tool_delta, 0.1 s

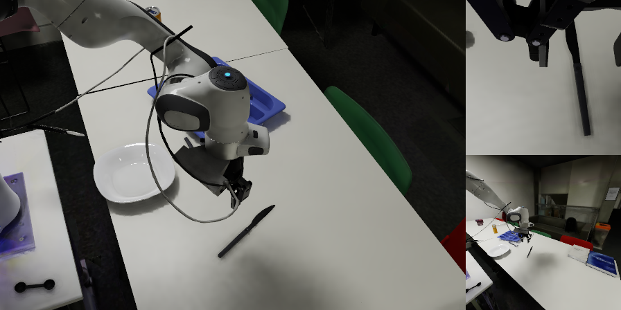R -15 948 781, -2 100 0, 71 2 -70, 58. Camera 1111, 0 72 69, 100 0 0

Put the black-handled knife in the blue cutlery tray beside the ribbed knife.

R511521545499502496501
